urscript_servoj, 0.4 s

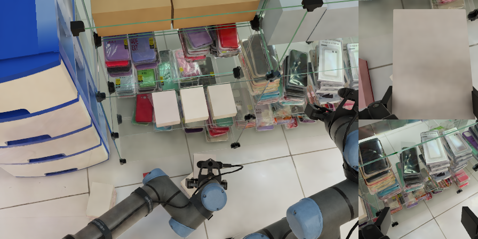R joints -75 -57 -77 -101 64 32, 316 -504 664, 60 -30 -75, -45 -90 0, 88. L joints -147 -99 -106 -49 107 -44, 275 -196 205, 38 -7 -92, -18 -98 0, 85. Camera -3 -5 1527, 38 -10 -92, -16 -99 4
servoj([-1.3128, -0.9997, -1.3493, -1.7656, 1.1196, 0.5585]) # right
rq_move(0) # right
servoj([-2.5600, -1.7352, -1.8476, -0.8486, 1.8604, -0.7758]) # left
rq_move(7) # left

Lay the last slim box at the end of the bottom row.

servoj([-2.4279, -1.5096, -1.9242, -0.9752, 1.8483, -0.7227]) # left
rq_move(52) # left
